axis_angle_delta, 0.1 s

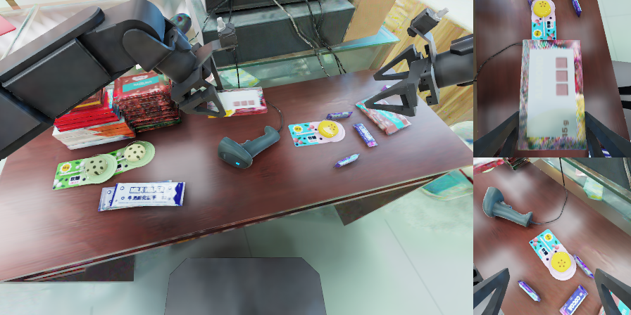R 554 -256 184, 34 63 -70, 87 -49 -3, 93. L 532 64 178, 4 -57 -82, -99 -10 2, 67. Base. Camera 218 28 483, 51 0 -86, 0 -100 0

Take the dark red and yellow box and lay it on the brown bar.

right position: -1.4 3.4 3.1; rotation: -0.16 0.02 0.99 8.1; gripper: 9.3
left position: -0.8 -4.9 0.1; rotation: -0.12 -0.01 -0.99 2.5; gripper: 6.0
base: 0.0 0.0 0.0
